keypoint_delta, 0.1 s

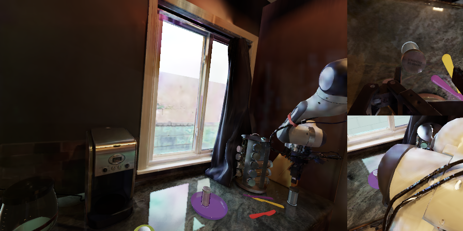R 723 385 739, 1 100 -2, -81 -1 -58, 74. Camera 528, 1 10 100, 100 -8 0

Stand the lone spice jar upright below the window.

R506502505496498503504500507
